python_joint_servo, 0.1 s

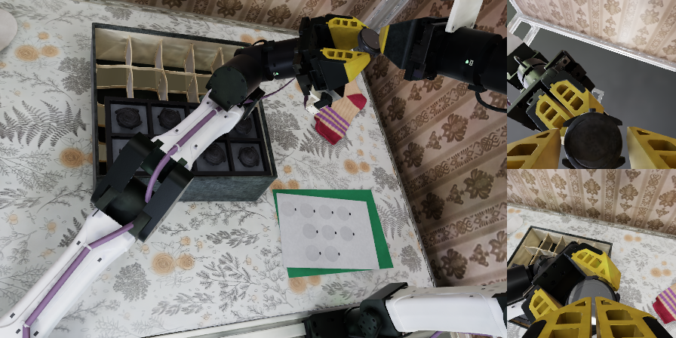R joints 18 80 109 -65 -2 2, 339 -188 420, 76 27 -59, 31 -95 -4, 0. L joints -43 169 156 86 42 117, 352 -178 381, -30 -63 72, 91 -41 2, 40. Camera 2 197 723, 39 -41 -82, -18 -91 38
right.servo_j([0.316, 1.405, 1.909, -1.127, -0.028, 0.032])
right.gripper.move(0.000)
left.servo_j([-0.753, 2.942, 2.727, 1.500, 0.729, 2.036])
left.gripper.move(0.040)

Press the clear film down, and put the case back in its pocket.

right.servo_j([0.326, 1.410, 1.904, -1.139, -0.020, 0.038])
left.gripper.move(0.026)
